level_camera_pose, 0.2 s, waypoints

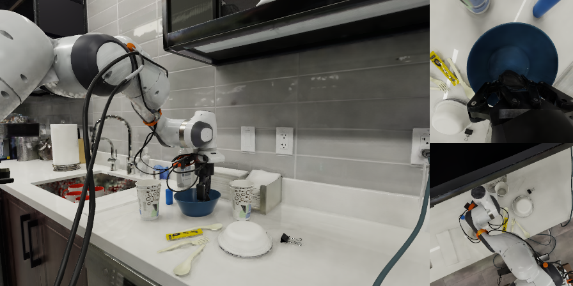R -42 315 846, -1 100 0, 17 1 99, 57. Camera 345, 0 10 100, 100 1 0
R490579461499600500517501599057

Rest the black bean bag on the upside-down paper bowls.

R490579461500600500517500599009
